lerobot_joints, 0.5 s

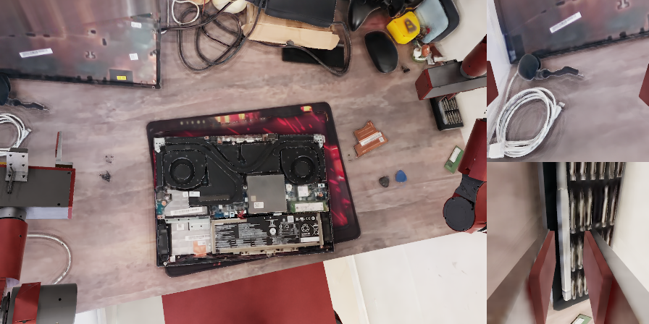R joints 129 -90 -78 -84 -34 115 -24, 465 -474 41, -1 -39 -92, -3 -92 39, 18. L joints -63 -88 108 -130 27 38 -3, 461 413 78, 92 -2 -39, -15 -94 -30, 92. Camera 252 168 686, 18 -20 -96, -17 -97 17
{"right_j1.pos": 129.0, "right_j2.pos": -90.4, "right_j3.pos": -78.4, "right_j4.pos": -84.4, "right_j5.pos": -33.8, "right_j6.pos": 115.1, "right_j7.pos": -24.1, "right_grip.pos": 20, "left_j1.pos": -62.6, "left_j2.pos": -88.0, "left_j3.pos": 107.6, "left_j4.pos": -130.2, "left_j5.pos": 27.3, "left_j6.pos": 38.5, "left_j7.pos": -3.2, "left_grip.pos": 100}

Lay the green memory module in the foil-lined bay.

{"right_j1.pos": 129.7, "right_j2.pos": -90.4, "right_j3.pos": -79.1, "right_j4.pos": -87.3, "right_j5.pos": -34.6, "right_j6.pos": 118.3, "right_j7.pos": -26.0, "right_grip.pos": 52, "left_j1.pos": -62.6, "left_j2.pos": -88.0, "left_j3.pos": 107.6, "left_j4.pos": -130.2, "left_j5.pos": 27.3, "left_j6.pos": 38.5, "left_j7.pos": -3.2, "left_grip.pos": 99}
